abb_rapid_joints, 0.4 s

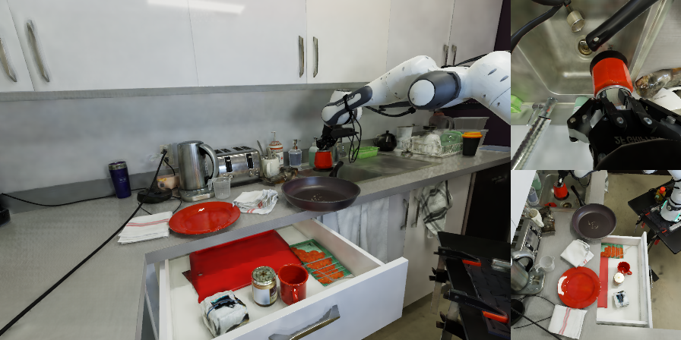R joints -34 47 -7 -64 8 135 -5, 678 -539 138, 33 -25 -91, 60 80 0, 35. Camera 359 699 381, 51 -82 -25, -86 -51 -7
MoveAbsJ [-34.3,47.0,-6.9,-64.1,8.0,135.4,-5.1], vmax, fine, tool0;
g_MoveTo 35.3;

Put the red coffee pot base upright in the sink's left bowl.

MoveAbsJ [-39.4,54.2,-8.7,-63.1,10.4,142.7,-3.8], vmax, fine, tool0;
g_MoveTo 58.0;
